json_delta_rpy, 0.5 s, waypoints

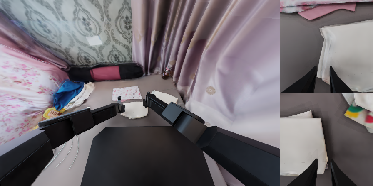R 507 -45 52, -4 5 -100, -4 -100 -5, 23. L 485 204 46, 25 -5 -97, -1 -100 5, 23. Base. Camera 221 24 757, 53 1 -85, -1 -100 -1

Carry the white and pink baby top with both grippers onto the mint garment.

{"right": {"position": {"x": 34.1, "y": -24.3, "z": 32.6}, "rotation": {"roll": -0.6, "pitch": -8.7, "yaw": 4.5}, "grip": 0.33}, "left": {"position": {"x": 43.3, "y": 2.8, "z": 38.1}, "rotation": {"roll": 0.0, "pitch": -0.6, "yaw": -0.6}, "grip": 0.33}, "base": {"forward": 0.2, "left": -0.1, "turn_left": 0.0}}
